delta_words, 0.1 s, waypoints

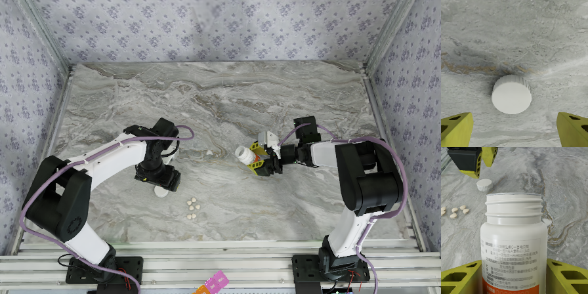R 84 878 463, -94 35 5, 6 1 100, 42. L -186 907 400, 1 100 0, 94 -1 -33, 63. Camera 963, -1 87 50, 100 1 0

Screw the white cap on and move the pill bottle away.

R left 1 near 1 tipaway 0 close 42 L left 3 down 6 near 2 tipnear 1 ccw 1 tipleft 1 open 1
